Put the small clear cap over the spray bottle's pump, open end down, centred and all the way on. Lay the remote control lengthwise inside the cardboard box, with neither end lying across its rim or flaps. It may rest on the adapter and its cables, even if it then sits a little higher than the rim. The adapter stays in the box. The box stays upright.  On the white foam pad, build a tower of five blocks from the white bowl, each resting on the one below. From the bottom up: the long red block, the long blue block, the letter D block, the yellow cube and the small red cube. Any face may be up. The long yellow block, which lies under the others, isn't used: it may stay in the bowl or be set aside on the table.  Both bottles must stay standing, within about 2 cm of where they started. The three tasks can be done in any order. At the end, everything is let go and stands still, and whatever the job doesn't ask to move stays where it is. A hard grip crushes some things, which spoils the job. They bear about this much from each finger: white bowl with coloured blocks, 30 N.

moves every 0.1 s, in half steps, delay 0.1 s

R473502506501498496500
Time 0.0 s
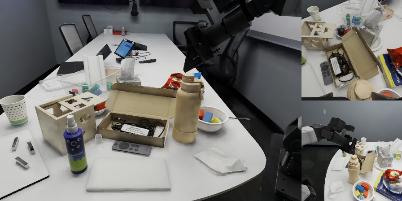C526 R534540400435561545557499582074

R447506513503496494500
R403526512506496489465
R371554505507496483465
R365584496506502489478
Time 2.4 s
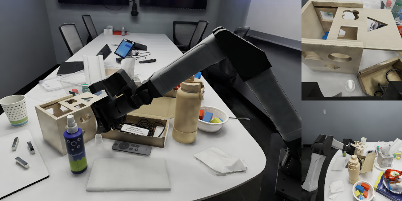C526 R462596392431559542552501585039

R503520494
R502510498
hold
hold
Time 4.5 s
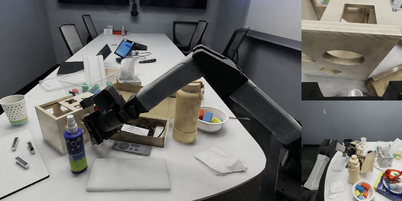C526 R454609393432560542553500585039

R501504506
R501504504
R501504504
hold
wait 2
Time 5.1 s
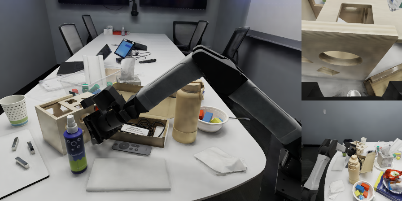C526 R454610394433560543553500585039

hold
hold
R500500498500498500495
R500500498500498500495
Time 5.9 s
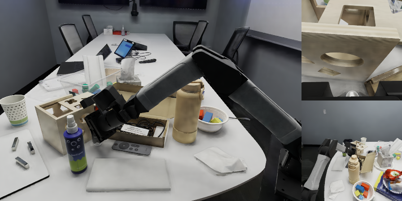C526 R454609394432560542552500585024

R504502501500500498495
R504502499500500498495
R508480499500500498490
R512458498500500498495
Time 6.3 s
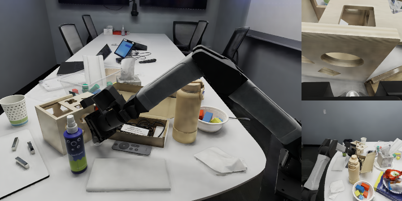C526 R454609394432560542552500585023

R516420488500496498495
R520382479502492500495
R521340459502482502505
R519308444503472507500
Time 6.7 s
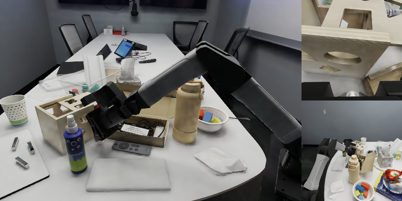C526 R456604393433562541551498586023

R518306426499462506500
R524320407497454504500
R519346388494448499500
R512360378494444499500
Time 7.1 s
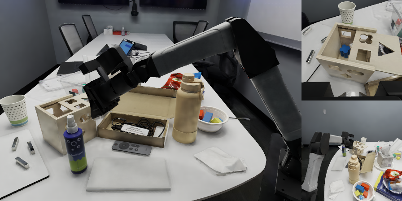C526 R457576386424557530537500593023

R496386376498450500500
R488406378502456500500
R486436400504470501500
R485462420502480498500
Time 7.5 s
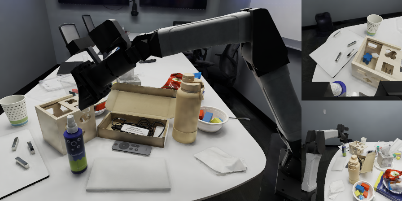C526 R454560370418555512515501599023

R495494455501490494500
R503514480500496490500
R512522492500500490500
R511514494499500492500
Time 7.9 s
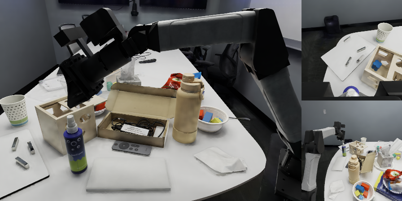C526 R451557363416554507509501600023

R507502493
R507502493
R505500493
R503496494
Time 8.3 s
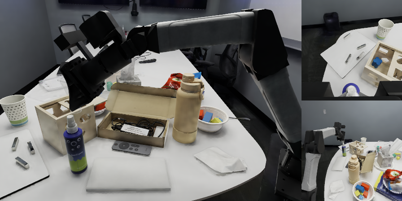C526 R452558363418556507509501600023

R501494494
R499494494
R499494496
R498494498
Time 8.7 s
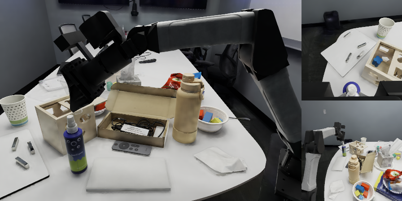C526 R453558363418557507508501600023

R498494500
R498494502
R500496500
hold
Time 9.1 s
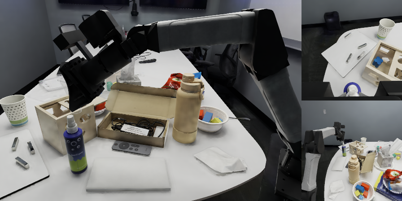C526 R452558362418557506508501600023

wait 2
R494502501
R488502502
R481504505
R477512504
R481522505
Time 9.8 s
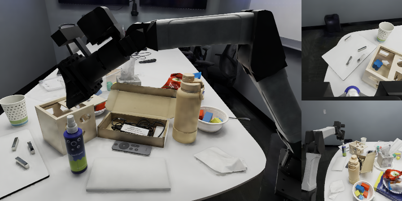C526 R450555362417555507508501600023

R487530506501500494500
R491528505501500492500
R493522505501500494500
R495516505
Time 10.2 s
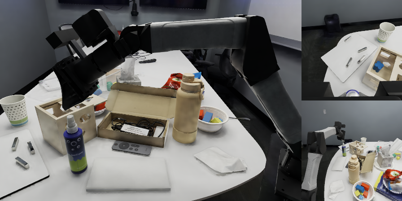C526 R447557363417555506508501600023

R499516504
R501516504
R501516504
R501516504
R499516504
R499514504
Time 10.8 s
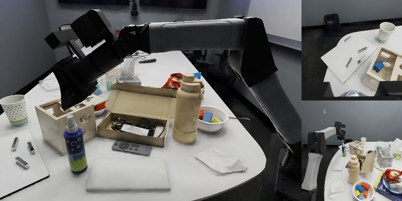C526 R447558363417556506508501600023

R501510504
hold
R499494504
R500492502
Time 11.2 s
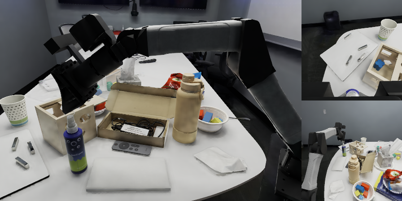C526 R447560363418557506508500600023

R500492502
R500492500
R500494500
R500494500
R500494500
R500494500
R498494500
R500498500
R500500500
R498506500498500500500
R498510502
R498514500498500498500
R498518500
R498522500
R498526500499500496500
R496532499
R496536499499500494500
R496536499499500494500
R496534499499500494500
R498530500
R498524500
R498520500
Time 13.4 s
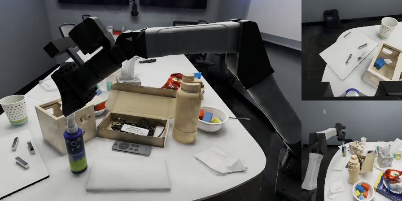C526 R447562363419558506508500600023

R498520498
R498520500
R498516500
R498508500
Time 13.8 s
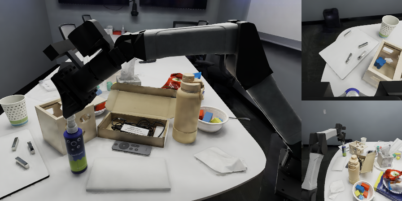C526 R447564363420559506508500600023

hold
R500496500
R500494500
R500494500
R500494500
R500496500
R500496500
R500496498
R500496500
R500496500
R502502500
R502510498500500498500
R502518498
R504524499499500496500
R504530501
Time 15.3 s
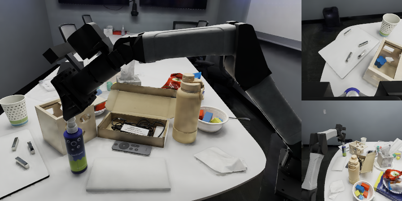C526 R447565363420560506508500600023

R504532501499500494500
R502530500
R502524498
R502524498
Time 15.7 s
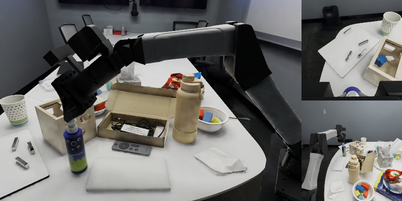C526 R447566363421561506508500600023

R502524498
R502524500
R502524500
R502524498
R502520498
R502514500
R502508500
